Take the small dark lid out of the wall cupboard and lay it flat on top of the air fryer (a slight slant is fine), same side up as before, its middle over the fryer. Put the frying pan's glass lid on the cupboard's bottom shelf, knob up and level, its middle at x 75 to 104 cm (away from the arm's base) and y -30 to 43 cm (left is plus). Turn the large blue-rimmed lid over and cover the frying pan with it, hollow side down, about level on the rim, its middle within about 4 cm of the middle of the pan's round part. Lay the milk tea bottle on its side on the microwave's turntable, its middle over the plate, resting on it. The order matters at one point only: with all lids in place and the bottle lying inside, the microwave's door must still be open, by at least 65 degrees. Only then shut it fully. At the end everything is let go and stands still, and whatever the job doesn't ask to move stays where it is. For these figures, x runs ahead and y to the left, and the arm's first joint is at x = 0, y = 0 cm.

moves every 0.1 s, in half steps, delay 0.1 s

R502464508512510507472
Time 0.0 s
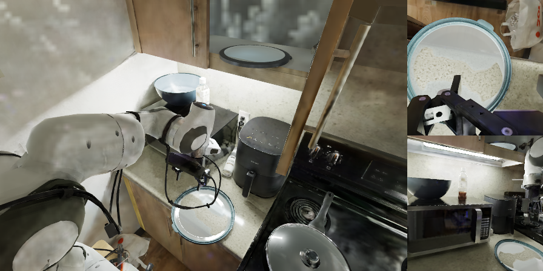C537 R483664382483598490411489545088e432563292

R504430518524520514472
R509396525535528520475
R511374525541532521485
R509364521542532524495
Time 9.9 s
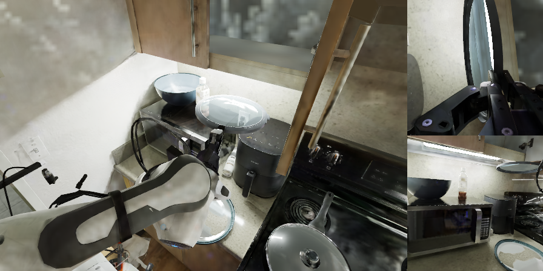C537 R516595384533485593502401483011e408577253

R571550537507504492490
R577544539507504492490
R582540542505504491490
R584538543506504490490
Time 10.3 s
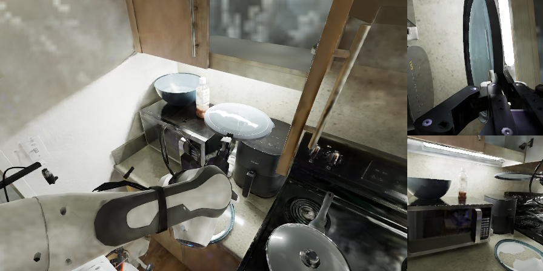C537 R525606389534485593502401484011e417570264

R586536544506504490490
R585536545506504490490
R585536545504504489490
R584534547504504489490
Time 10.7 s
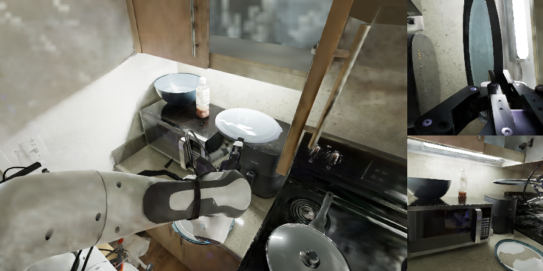C537 R537616395535486593501401485011e430564279

R584532547505504487490
R584532547505504487490
R584534547505502487490
R578530544505502487490
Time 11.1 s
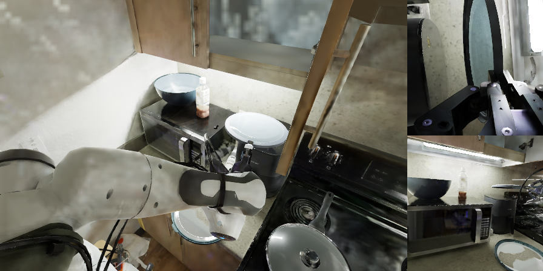C537 R546623400535487593501401486011e439563290

R563518535507502488490
R555510529507504488490
R546502524507504488490
R542496519507504488490
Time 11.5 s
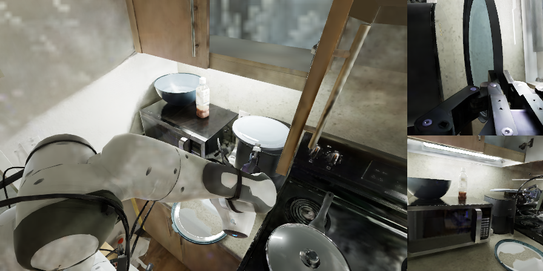C537 R555630405535488593500401487011e448565302

R535490515507504488490
R530488512507502488490
R521482507507502488490
R519480506509502489490
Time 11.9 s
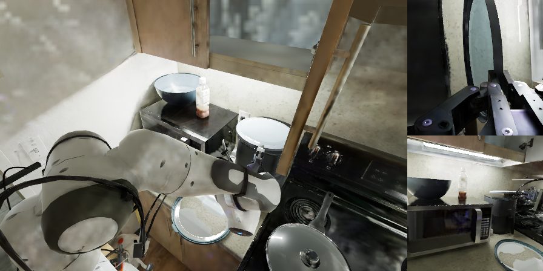C537 R558633408535488593500401488011e451566306

R518480505509502489490
R520480505509504489490
R520482505509504489490
R519480504509502489490
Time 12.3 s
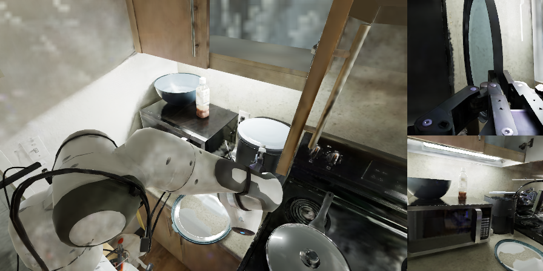C537 R560634409536488593499401487011e453567309

R514476503509502489490
R512474500509502489490
R508470498509502489490
R506468497509502489490
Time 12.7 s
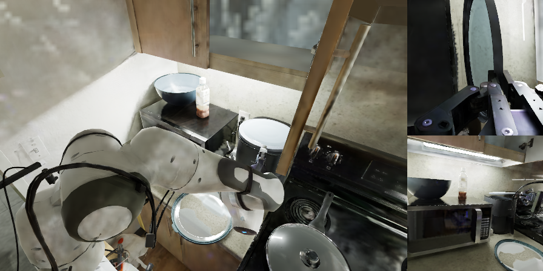C537 R561635409535488593499401488011e454567310

R505468496509502489490
R503468495509502489490
R503476495507504492490
R501484498504502493490
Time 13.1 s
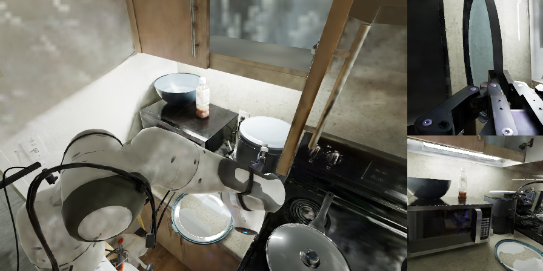C537 R562632409535484592496401485011e454567310

R498492499
R496496500
hold
hold
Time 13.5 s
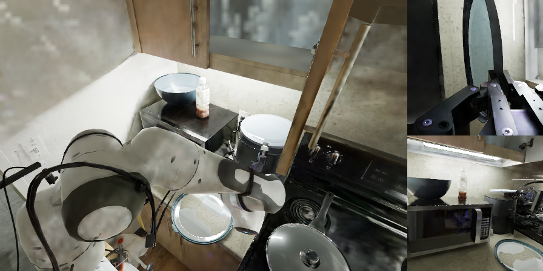C537 R562631409535483592494401484010e454567310

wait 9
R500520509499500502490
R499536518
R501546526496500503490
R501544526
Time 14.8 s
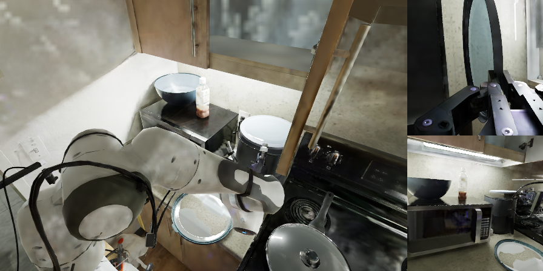C537 R561635410536484592495401485010e455568311

R503542523495500502490
R507536520
R509530517495500502490
R509528517495500502490
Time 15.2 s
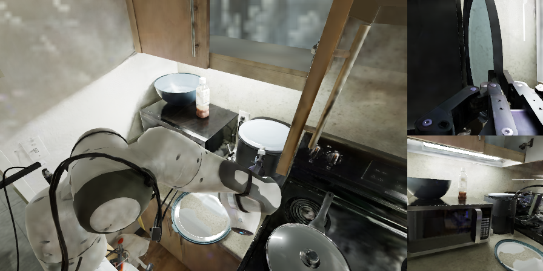C537 R561639411536486592496401486010e456569313

R509526517493500501490
R509532517492500502490
R509538517489498503490
R510542515486498504490
R510540515487498502490
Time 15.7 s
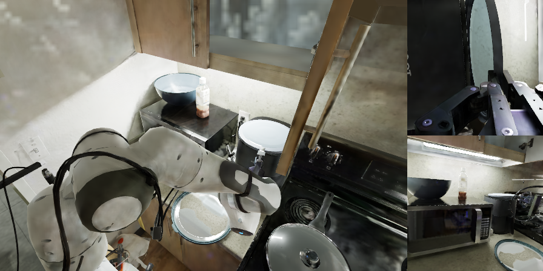C537 R561640411536486592496401487010e456569314

R510538515487498502490
R510538515489498503490
R510536515489498503490
R510536515489498503490
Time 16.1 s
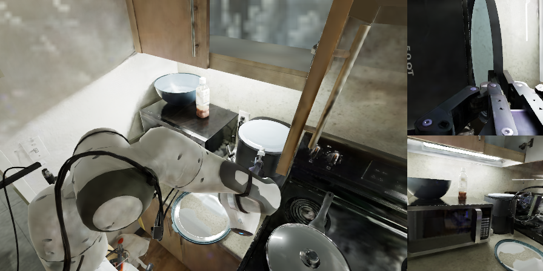C537 R561640411536487592496401487010e457569315

R510534515489498503534
R508532514489498503534
R505522512492498502533
R503502506497498501524
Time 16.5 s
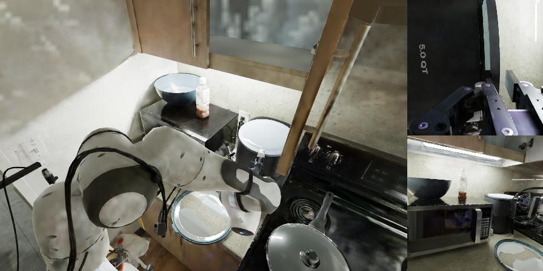C537 R562646413536492593498400492030e458570316

R503490499500500500514
R502486497502500501505
R499488493
R497492494
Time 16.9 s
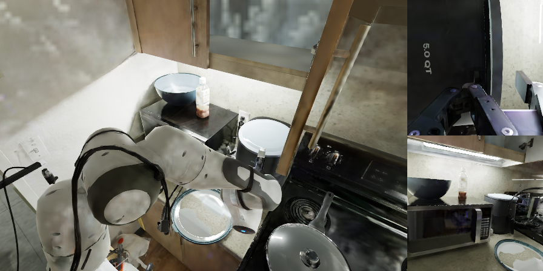C537 R563646414536492593497400493044e458571317

R494492494
R493492496
R492494498
R493496496
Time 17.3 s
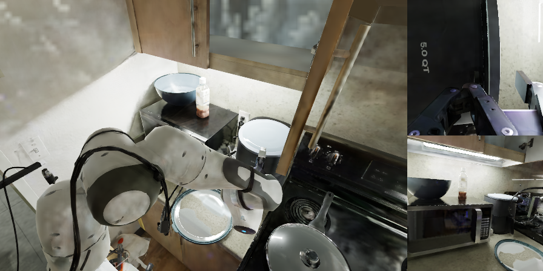C537 R563645414536492593498400492044e458570317

R493500496
R494502494
R496504495
R497502498
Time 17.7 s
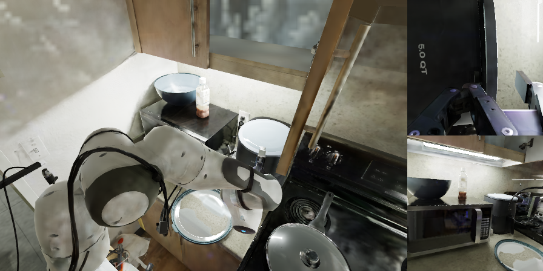C537 R562645413536492593498400492044e458570316

hold
hold
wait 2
R490500474
R480500445
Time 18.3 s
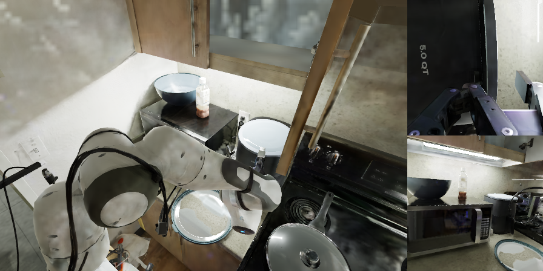C537 R562645413536492593498400492044e457570315

R477502418496502495525
R477498402494504490525
R485500395489508482522
R492502397483510477513
